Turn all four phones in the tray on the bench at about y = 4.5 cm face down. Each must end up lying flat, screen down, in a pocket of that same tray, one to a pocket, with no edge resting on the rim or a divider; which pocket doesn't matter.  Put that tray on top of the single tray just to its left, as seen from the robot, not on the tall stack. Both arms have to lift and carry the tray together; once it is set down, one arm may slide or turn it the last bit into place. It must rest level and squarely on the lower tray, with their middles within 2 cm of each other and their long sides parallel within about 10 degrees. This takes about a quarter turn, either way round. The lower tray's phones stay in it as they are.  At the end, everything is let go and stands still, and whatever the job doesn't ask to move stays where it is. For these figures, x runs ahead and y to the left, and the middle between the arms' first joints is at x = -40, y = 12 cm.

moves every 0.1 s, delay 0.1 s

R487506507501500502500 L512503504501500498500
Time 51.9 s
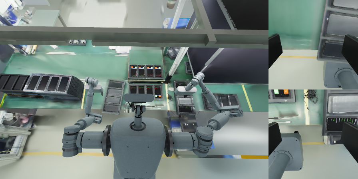C566 R614769352501600504600500497088e677728304 L410796366500600500600500500088e405774301

R474511514502501505500 L522504508503499496500
R458518522503501509494 L535507513505498493485
R448523528505501512494 L545510516506498490485
R444526528506502514492 L549511516507498488482
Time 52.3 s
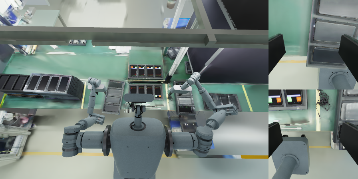C566 R604773358493599508600507496085e673733306 L419798370506600505600494500079e409775300

R445526527505502515493 L548512516508497488486
R445527527505502515491e481527496 L547513516508497487481
R445527527506502516493e481527492 L548513516508497486485e510508481
R446528526506502516491 L547514515508497486481e504509479
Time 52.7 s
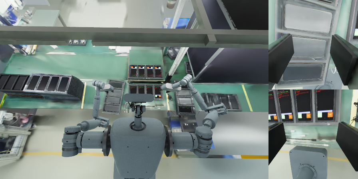C566 R577785373469593519595532496073e662746306 L444803379527594519596472502051e421779292

R447529526506502516493 L545516514508498487485
R446530526506502516492 L546516515507498487482
R447531526505502515493 L546517515507497488486e501507481
R448532526504502514493 L545519514506497489485e493506484
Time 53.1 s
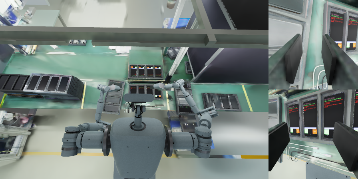C566 R554797386449581529584554498063e651759302 L465809387544584532588453501026e425782284

R447532525504502513494 L543522513505499491488
R448534524502501508500 L543523514504499494493
R450537523501501504500 L542524513502499497500e499499506
R458533520 L534524511e489498512
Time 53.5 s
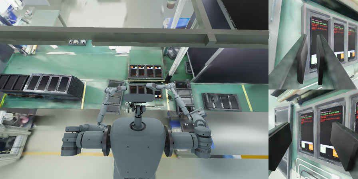C566 R533811398438571534575566500057e634768300 L485819393553575539582443499011e427783280

R467531515 L523525509
R479526510 L513520506
R487522505 L506517503e486499508
R495513502 L501509502e484500507
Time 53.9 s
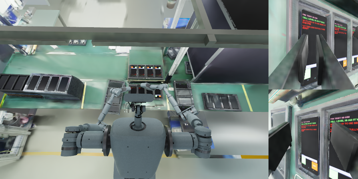C566 R521823404437569535574567500057e620770304 L494828396553575539582442499011e426782282

R499503499 L496503501
L497499501
L497499501
L498499501
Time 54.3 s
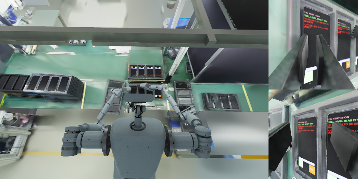C566 R520825404437570535574567500057e618770304 L494831396553576539582443499011e423783284

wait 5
R497502497 L499506501
R493504494 L499511501
R490507493 L498510499e486500503
R489509494 L497507497e483500503
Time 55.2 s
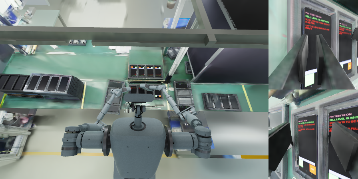C566 R519826403438570535574567499057e618771303 L494832396553575539582443499011e422782284

R494506496 L493506496
R498502498 L493505496
L496503498
L498502499
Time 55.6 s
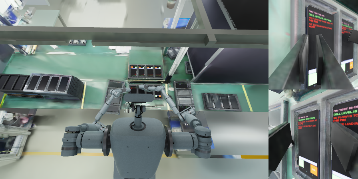C566 R516828401437570535574567500057e616772302 L493833396554574540581442499010e417783284

L499501499
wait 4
L499501499
R495506498 L498503498
R490511496499500499500 L497505497
R491510491 L498504498
R494506489 L498502499e491499503
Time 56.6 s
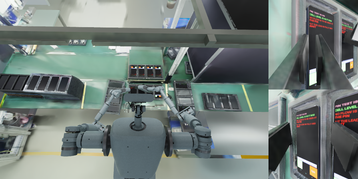C566 R514831400438570535575566499057e614772301 L493833396554574540581441499009e416783283

R497504487 L498502499e490499504
R498503486 L498503499
R501503492 L499502499
R503504497 L499502499
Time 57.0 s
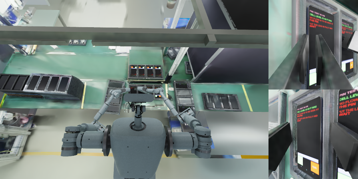C566 R513831397438570536575566500056e615774299 L493833395554574540581441499009e414783284

R509503501 L499502498
R514502503 L498502498
R507492502 L498502499e494499503
R499481500 L499503499e494499503
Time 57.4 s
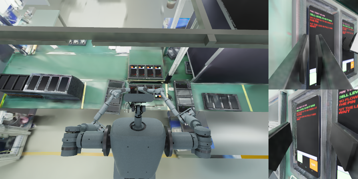C566 R514831396437569535574567499056e616773300 L493833395554574540581441499009e414783284

R511485498500500480500 L499503499
R526492497500500460500 L499502499
R525492503502499455500 L499502499
R519497503502498455500 L499502499
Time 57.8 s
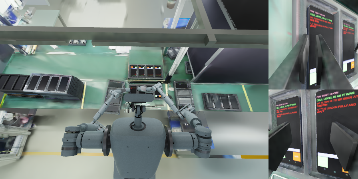C566 R523830394462587533591541497055e615768307 L493833395554574540581441499009e413783285

R510505503501498464500 L499502499
R502510502501499473500 L499502499
R499512501500500486500 L499502499
R496511500 L499503499
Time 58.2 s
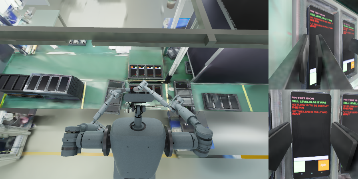C566 R529833395514593534599485499055e591757320 L493833395554574540581441499009e413783285

R494507500 L499502499
R491504500 L499502499
R494504500 L499502499
R500507499 L499502499
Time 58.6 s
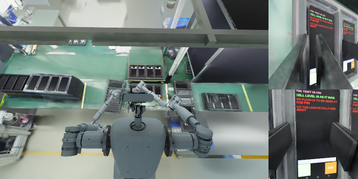C566 R527836395516593533599483499055e587756320 L493833395554574540581441499009e413783285

R500505500 L499502499
L499502499
L498502499
L499502499
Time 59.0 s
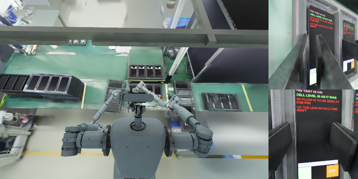C566 R527837395516593534599483499055e586756319 L493833395554574540581441499009e413783285

L499502499
L499502499
L499502499
L499502499
R505501500 L499503499
R508502499 L499502499
R510504500 L499502499
R510505502 L499502499
R506503501 L499502499
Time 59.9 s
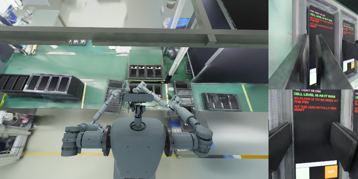C566 R528838395514593534599485499055e588757319 L493833395554574540581441499009e413783285

R503500501 L499502499
R502500501 L499502499
L499502499
R502501500 L499502499
R502501500 L499503498
R502500501 L499502499
R502500501 L499502499
R502500501 L499502499
R502501500 L499502499
R503498501 L499502499
R504494503 L499502499
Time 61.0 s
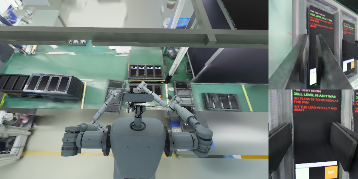C566 R528838395513593534599486499056e589757319 L493833395554574540581441499009e413783285

R503493502 L499502499
R503494501 L499502499
R503493500 L499502499
R503492500 L499502499
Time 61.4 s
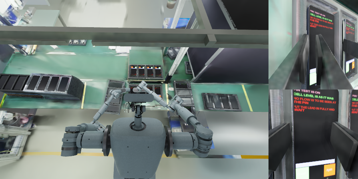C566 R528836395513593534599486499056e590757320 L493833395554574540581441499009e413783285

R504491500 L499502499
R504491499 L499502499
R505490499 L499502499
R506490500 L499502499
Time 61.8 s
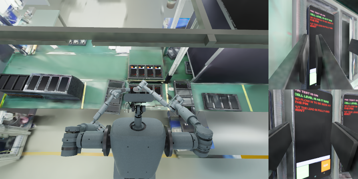C566 R529831395513593534599486499057e591756320 L493833395554574540581441499009e413783285

R508490500 L499502499
R508490500 L499502499
R510490500 L499502499
R511491500 L499502499e495499502
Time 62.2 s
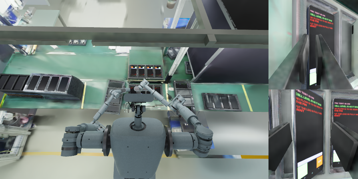C566 R532827395514593534599485499057e595756321 L493833395554574540581441499009e413783285

R509492500501500500493 L499503499e495499502
R506492500501500500493 L498502499
R505494500500500500489 L499502498
R506495501500500500491 L499502499
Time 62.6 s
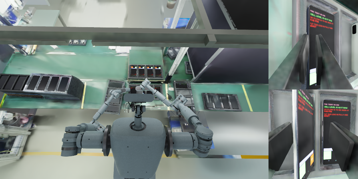C566 R536824394515593534599484499049e598756321 L493833395554574540581441499009e411782285

R502498501500500500480 L499502499
R498502500500500500482 L499502499
R496504500500500500478 L499503499
R496505500500500500483 L499502499
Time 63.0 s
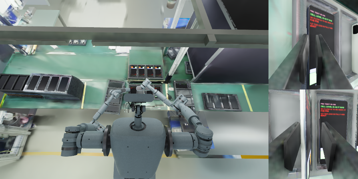C566 R537824395516593534599484499023e599756322 L493833395554574540581441499009e411782285

R498504500500500500483 L499502499
R500502500500500500487 L499502499
R501501500500500500492 L499502499
R500500500500500500492 L499502499
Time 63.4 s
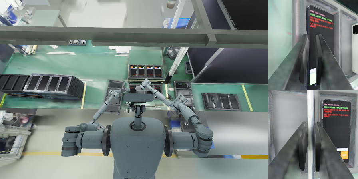C566 R536824395515593534599484499008e598756321 L493833395554574540581441499009e411782285

R500500500500500500492 L499502499
L499502499
L499503499
L499502498
L499502499
L499503499
R499498500500500503492 L499502499
R498496500500500506492 L499502499
R491497500500500510492 L499502499
R485497500500500513492 L499502499
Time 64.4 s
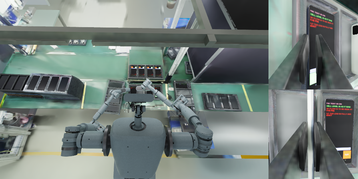C566 R534824394509594534600491500008e601757320 L493833395554574540581441499009e411782285

R480499500500500515492 L499502499
R477500500500500515492 L499502499
R481501500500500514492 L499502499
R483502500500500514492 L499502499
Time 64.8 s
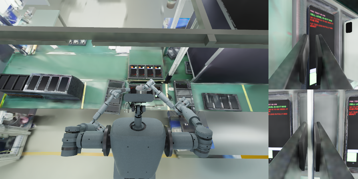C566 R525824394488593534599513500008e605761317 L493833395554574540581441499009e411782285

R490503500500501511505 L499502499
R495504499500500508500 L499502499
R499502500500500504514 L499502499
R502499500500500501514 L499503499
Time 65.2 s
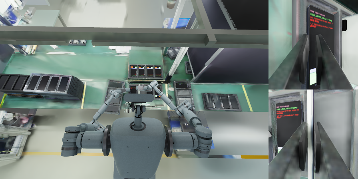C566 R522825395475591534596527499013e609764313 L493833395554574540581441499009e411782285

R504502500500500498525 L499503499
R506506500500500496520 L499502499
R507510500500500494519 L499502499
R507513500500500493513 L499502499
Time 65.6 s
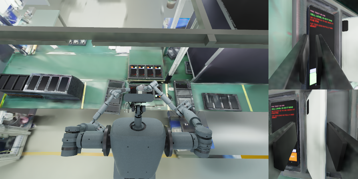C566 R524827395479591534597523499047e609764313 L493833395554574540581441499009e411782285

R509517500500500493500 L499502498
R511520500500500493500 L499502499
R510514499500500496500 L499502499
R507507499 L499502499
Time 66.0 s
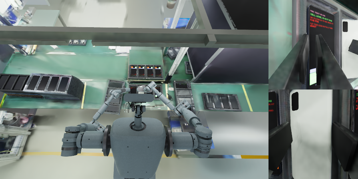C566 R529834395488593534599513498055e607764313 L493833395554574540581441499009e411782285

R507499500 L499502499
R506493500 L499502499
R512482500500499508500 L498502499
R518473501500499516500 L499502499
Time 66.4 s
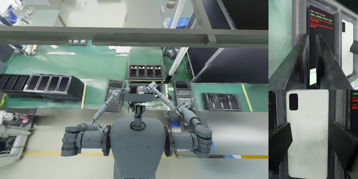C566 R530832394485593534599516499055e612764312 L493833395554574540581441499009e411782285

R538480520500501532500 L499502499
R545490531500500543500 L499502499
R544499524500503526500 L499502499
R514506506499503512500 L499503499
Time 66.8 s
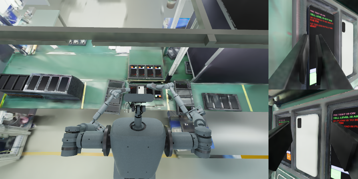C566 R544824402445576534581558500055e634767303 L493833395554574540581441499009e411782285

R491508497500500509500 L499502499
R489512494500500505500 L499502499
R489511493 L499502499
R494505496 L499502499
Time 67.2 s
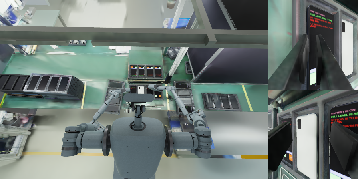C566 R542828402438570535575567499055e634770298 L493833395554574540581441499009e411782285

R498501499 L499502499
L499502499
L499502499
L499502499
L499502499
L499502499
L499502499
R496506497 L499503499
R491511495 L499502499
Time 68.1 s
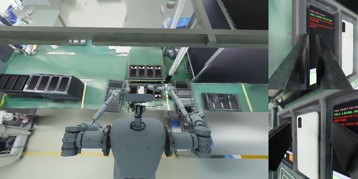C566 R541828401438570535574567499055e633770297 L493833395554574540581441499009e411782285

R491510491 L499502499
R494506488 L499502499
R497504487 L499502499
R499503487 L499502499
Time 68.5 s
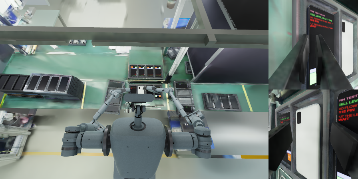C566 R538831399438569536574567500055e632772295 L493833395554574540581441499009e411782285

R501504492 L499502499
R503505497 L499502499
R509503501 L499502499
R514502503 L499502499
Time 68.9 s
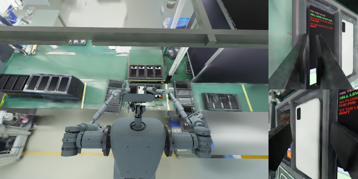C566 R538831396437569536574568500055e634772293 L493833395554574540581441499009e411782285

R507492502 L499502499
R499481500 L499502499
R511485498500500479500 L499503498
R526492496500500460500 L499503499
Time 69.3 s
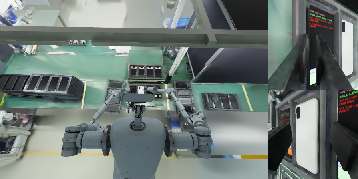C566 R540830395437570535574567499055e635772294 L493833395554574540581441499009e411782285

R526492503502499455500 L499502499
R520498504501498455500 L499502499
R509505504501499464500 L499502499
R501510503501499473500 L499502499
